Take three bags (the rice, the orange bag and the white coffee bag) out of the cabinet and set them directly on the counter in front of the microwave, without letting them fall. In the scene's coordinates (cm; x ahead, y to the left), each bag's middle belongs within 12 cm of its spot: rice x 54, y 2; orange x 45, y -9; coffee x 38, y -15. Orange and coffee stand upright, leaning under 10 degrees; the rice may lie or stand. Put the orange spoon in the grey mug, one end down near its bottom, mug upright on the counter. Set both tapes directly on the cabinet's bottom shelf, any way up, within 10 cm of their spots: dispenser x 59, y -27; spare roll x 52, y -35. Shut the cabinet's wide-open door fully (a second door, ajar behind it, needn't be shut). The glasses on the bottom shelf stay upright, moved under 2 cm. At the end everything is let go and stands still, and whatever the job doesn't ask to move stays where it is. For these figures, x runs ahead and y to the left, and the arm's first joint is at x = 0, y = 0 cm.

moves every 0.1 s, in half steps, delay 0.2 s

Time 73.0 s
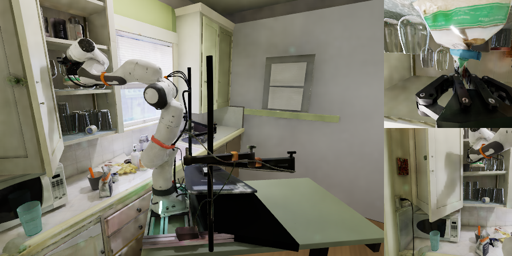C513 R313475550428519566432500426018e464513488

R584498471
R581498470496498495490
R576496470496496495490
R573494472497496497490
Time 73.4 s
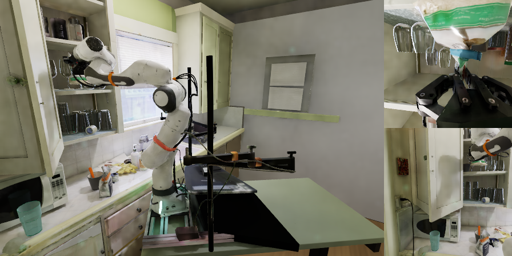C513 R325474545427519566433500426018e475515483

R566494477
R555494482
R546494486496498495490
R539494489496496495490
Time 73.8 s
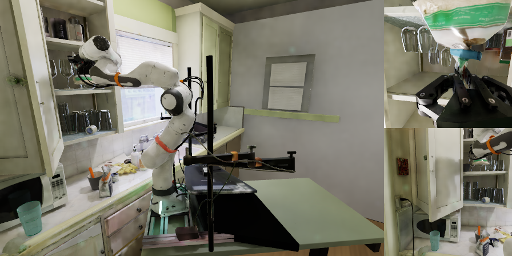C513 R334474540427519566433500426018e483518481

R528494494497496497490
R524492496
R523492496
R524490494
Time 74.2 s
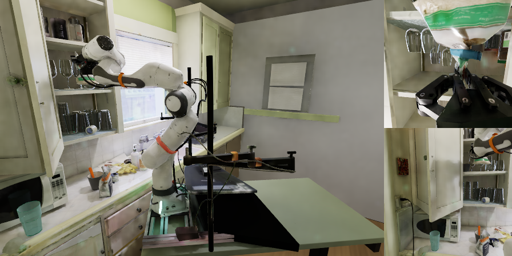C513 R338474538427519565433500425018e488520480

R525488493
R524488494497498497490
R519490498496498495490
R513490501496498495490
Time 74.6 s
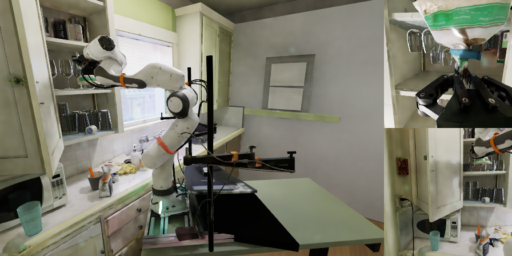C513 R340474537427519565434500425018e489520479

R509490500496496495490
R507490501497496497490
R507490501
R507488501
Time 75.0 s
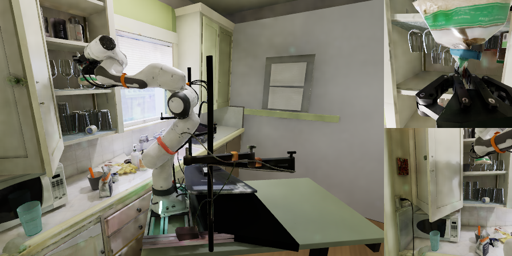C513 R341475537427519565434501425018e490521479

R504488500
R500490500
R497492499
R496496500
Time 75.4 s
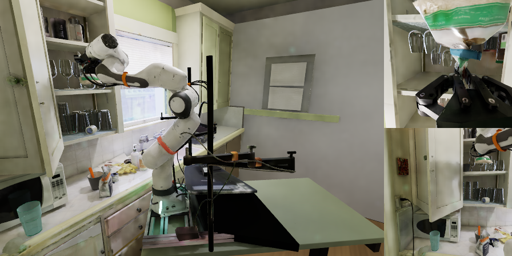C513 R343474537426521564435500424018e491521480

R495498502
R494500501
R494500501
R496500502
R496498502
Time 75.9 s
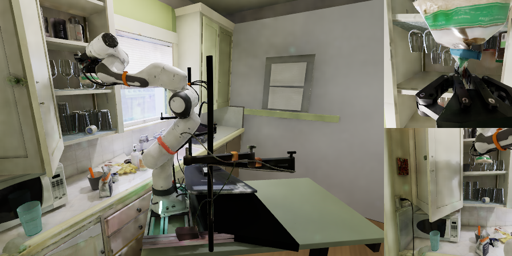C513 R343473537426521564435500424018e491521480

hold
hold
hold
hold
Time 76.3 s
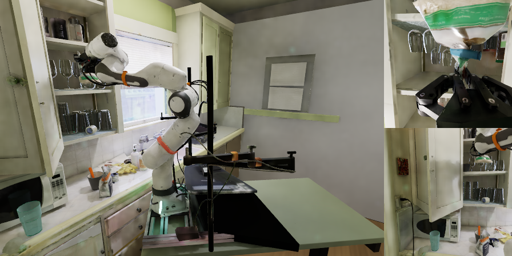C513 R342473537426521564435500424018e491521481

hold
R499516494494502496490
R496534486490504493490
R491560475483506486490
R486578465478506481490
R488566468480506485490
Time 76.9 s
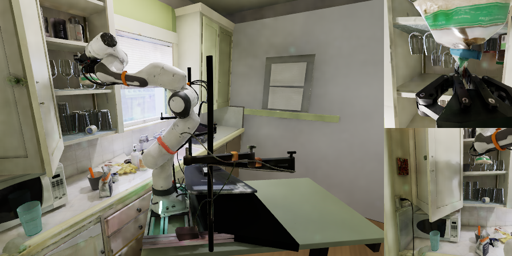C513 R342476537427525564434500425018e490521481

R489568470481506487490
R490574472478508486490
R490580472478508486490
R490586472479508487490
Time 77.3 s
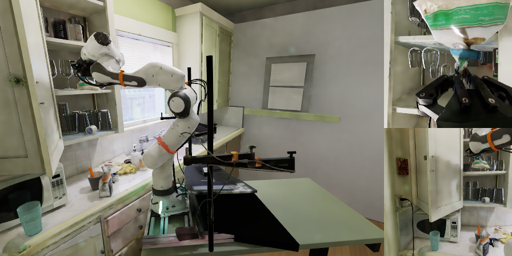C513 R340487533432537563432499426018e489520480

R491592475483508490490
R495600478483508492490
R500582485487508495490
R505584487489508496490
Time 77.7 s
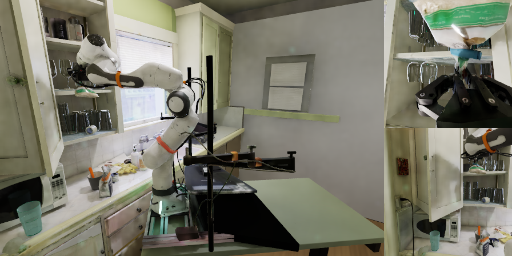C513 R338498529436548560430498428018e488519481

R508588488490508498490
R508600488490508498490
R510582489491506500490
R510584489493504503490
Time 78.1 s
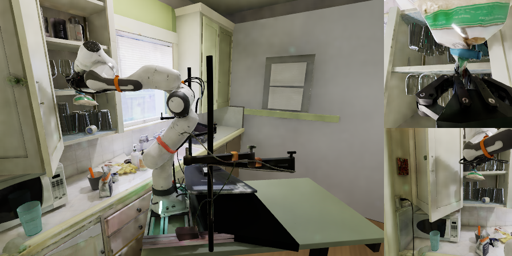C513 R336510527440554559429497430018e487519480

R510586489494504505490
R512598488494504505490
R513580490495504504490
R514582492496504506490
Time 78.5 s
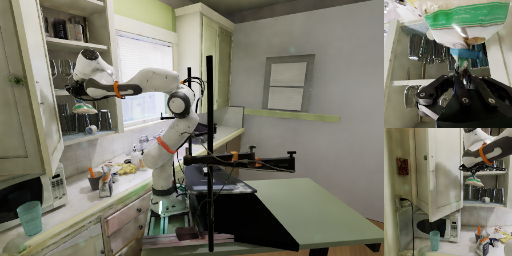C513 R335522526442557558427496431018e488520480

R515584493496506506490
R514596496498506505490
R514578498499506507490
R514578502501506506490
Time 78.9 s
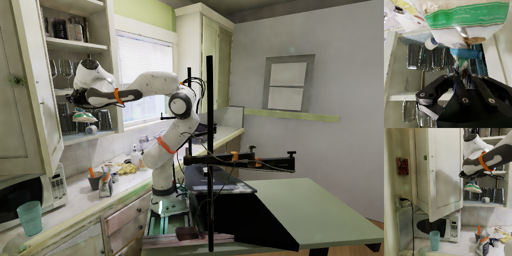C513 R335534525443560557427494432018e489520479

R515582504501506508490
R516592506501506508490
R516574506503506507490
R517576508503506507490
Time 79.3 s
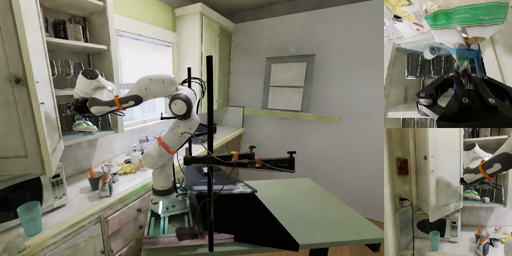C513 R335547524443561555426492433018e490521478

R517578508504506509490
R517590508504508509490
R517574508503506507490
R516578506503506507490
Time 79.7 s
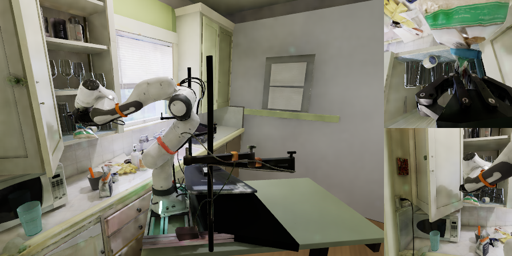C513 R334558524443561555426491434018e489521476

R514580507503506507490
R513592505504506509490
R511576506503506507490
R511580504503506507490
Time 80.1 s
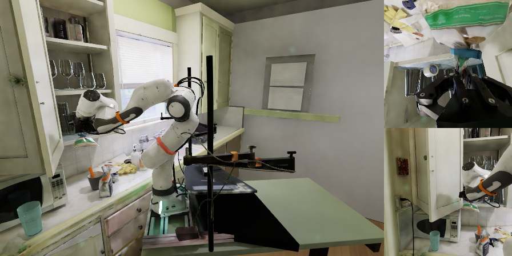C513 R335570523444560556425490435018e488522473

R508584503501504508490
R505594502501504508490
R507604501503504507490
R506608499502506505490
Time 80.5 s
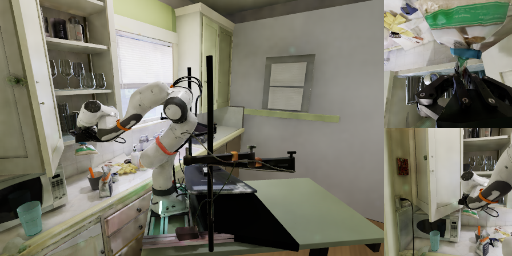C513 R335581523443559558424489436018e484522468

R507588501502506505490
R508582499502506505490
R508578499503504507490
R507580497503504507490
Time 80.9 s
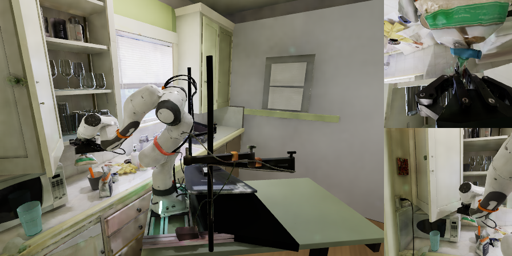C513 R334595521443557559423489437018e477523461

R510582498505506506490
R513574499507506506490
R513566501508506507490
R515560500510506507490
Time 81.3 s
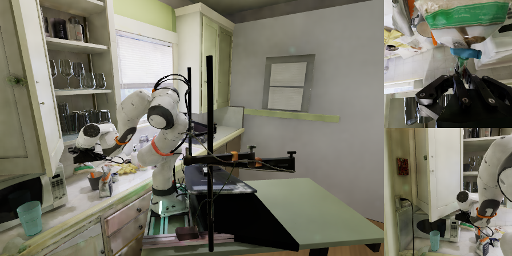C513 R332606518443556560423488438018e469525454

R516558502512508508490e470562419
R514562498514508507490
R510564493515508509490
R503564483520510511490
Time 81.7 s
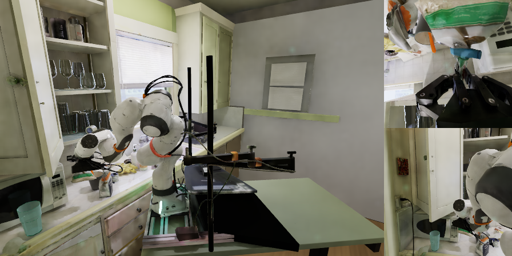C513 R332615515443554562422488439018e464531445

R499562478525510511490
R497550469530512513490
R495540465535514515490
R493526466533514516490
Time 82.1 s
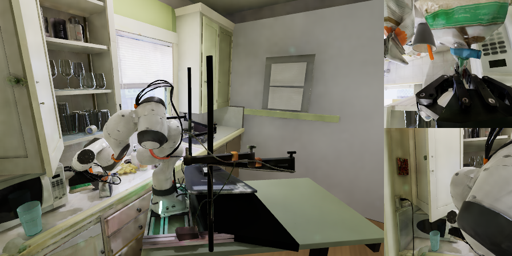C513 R331626507443549566421490439018e461539436

R493520470533514516490
R493514479531514515490
R492512488527514512490
R492514493527514512490
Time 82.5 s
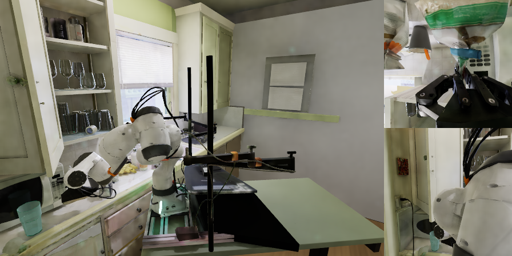C513 R329632496443536574420494441018e462548429

R493514494525514511490e488570464
R496520500523512512490
R495522504522512510490
R498530516521510508490
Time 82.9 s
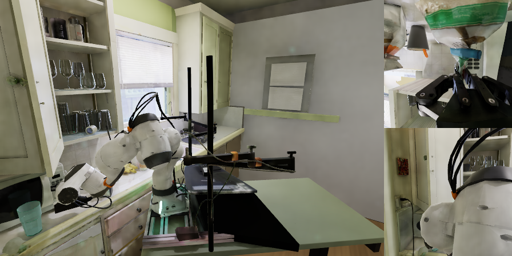C513 R327635488445527579418497443018e461555425

R499536522519510507490
R501540532514510507490
R504536538512508508490
R505530541510508507490
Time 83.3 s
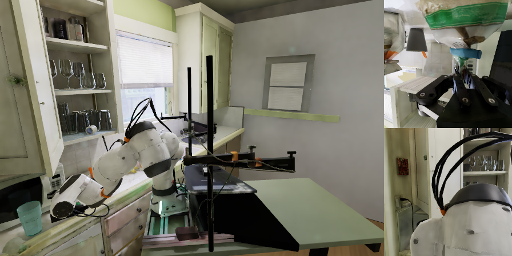C513 R326641484445522581417499444018e460561422

R506520543510508507490
R507514541510508507490
R507512541507508506490
R510512542507508506490
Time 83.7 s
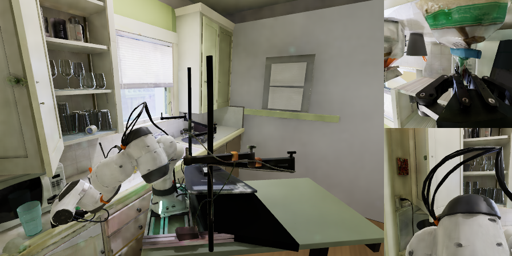C513 R325646484446520581417500445018e458566420

R510512542507508506490e495534489
R511512543507508506490
R512518541507506506490
R512518541506506504490
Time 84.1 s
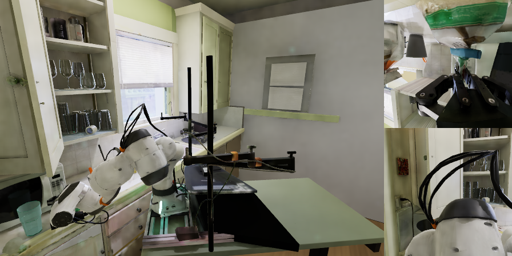C513 R325648484446520582417499445018e457568419

R514518540506506504490
R514516542503508503490
R516516541503508503490
R516516541503508503490
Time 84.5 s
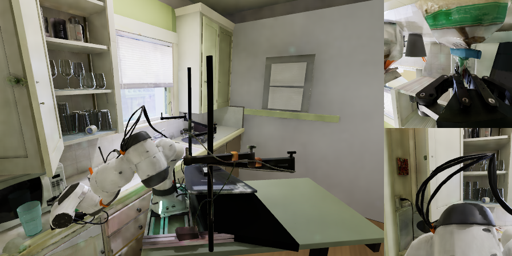C513 R324648484445518582417499445018e457570419

R516516541503508503490
R516516537503506503490
R515514528
R513510518
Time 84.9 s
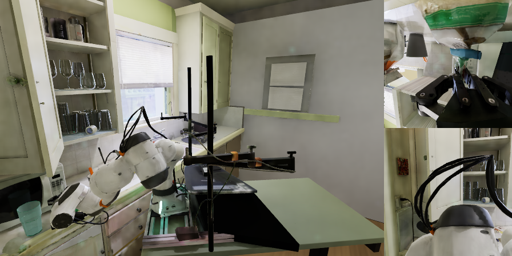C513 R325648486447517583416499446018e457571419

R512508508
R510506502
R508504499
R507504497
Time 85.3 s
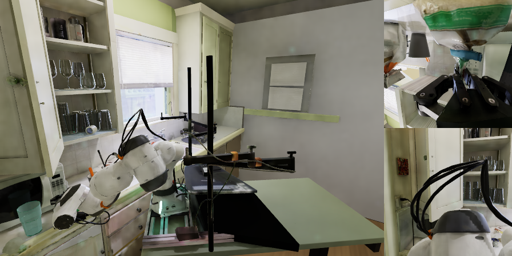C513 R325649489448515584415499447018e456573418

R507504497
R506504495
R506504495
R506504495
R506504495
R506504493
R506504493
R506504493
R506504493497500497540
R506504493497500497540
R506504493497500497540
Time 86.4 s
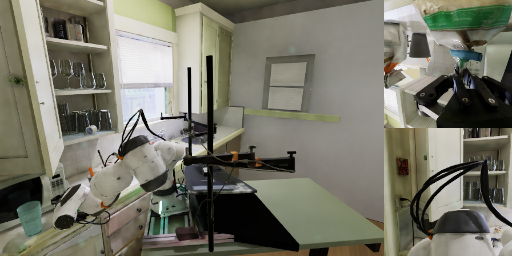C513 R326650490448515584415499448018e456573418

R501496493499498498531
R495486494498498501522
R492482497498498501513
R492482497
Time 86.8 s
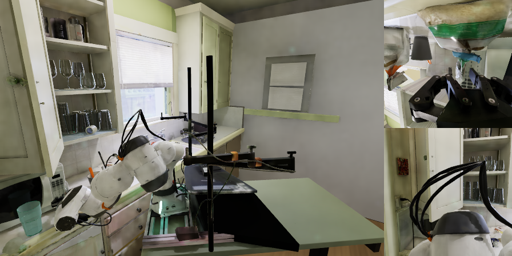C513 R327652489448516584415500448050e456573418

R493484499
R496490500
R497494499
hold
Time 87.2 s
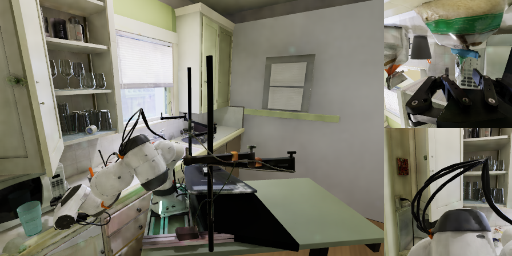C513 R327651489448516584415498448059e456572418

hold
hold
hold
R504504489
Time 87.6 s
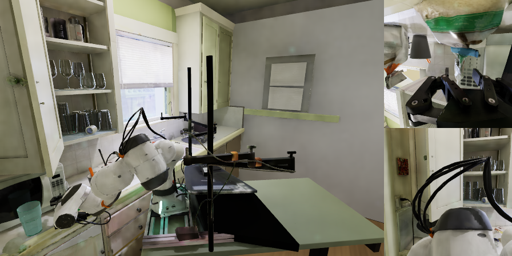C513 R327650489448516584415498447059e457572418

R511506480
R522512462
R534516450
R540518447
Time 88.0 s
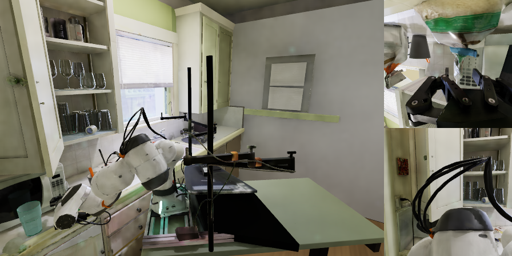C513 R327650487447516583416499446059e458572418

R541520449500506500500
R541516460497508497500
R541512469496508495500
R543500483489508490500e517454519
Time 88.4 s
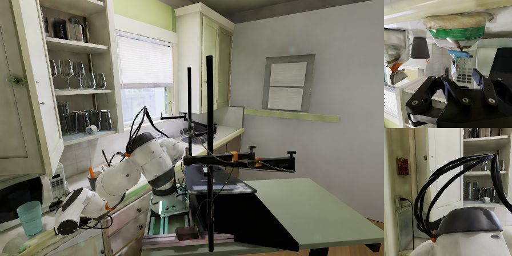C513 R331652480445517582417499444059e462570419

R547494497485508485500
R548482514480506480500
R548476524476504476500
R549474531473504473500
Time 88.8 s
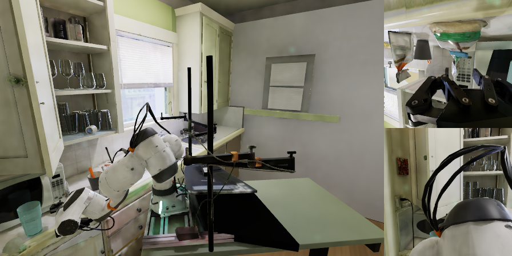C513 R335651476446521581417501444059e465564421

R550474533471502469500
R551476530470502467500
R550478528468500468500
R548480524469500470500
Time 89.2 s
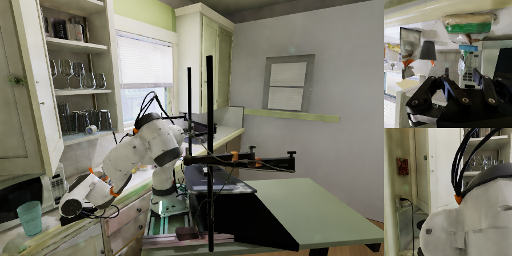C513 R340645481449535579417504444059e468551429

R547482521470500472500
R541480519473498473500
R535478515473498475500
R529472516475498478500
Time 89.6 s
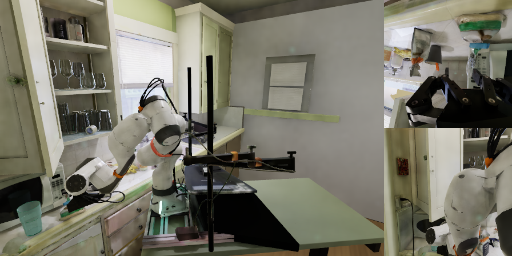C513 R346640486455552573418509443059e469535442

R524464515478498479500
R520450520478498481500
R519438522479498483500
R515418528480500485500
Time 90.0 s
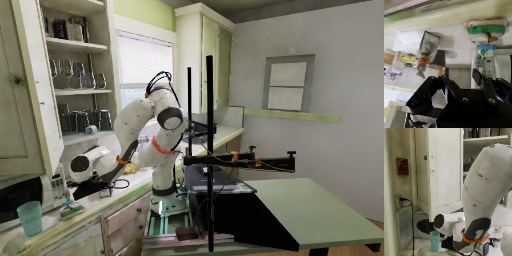C513 R351636490461565565421512440059e472525456

R512402532481500487500
R506380537484500489500
R501362541487498495500
R494340544489498500500
